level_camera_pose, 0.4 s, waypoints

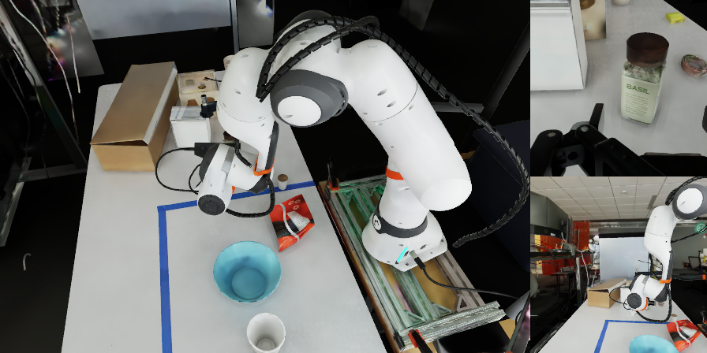R -122 844 866, 4 37 93, 100 0 -4, 88. Camera 919, 0 74 67, 100 0 0
R470711467504537593600500496088

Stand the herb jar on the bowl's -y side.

R470717483503537593600500497088
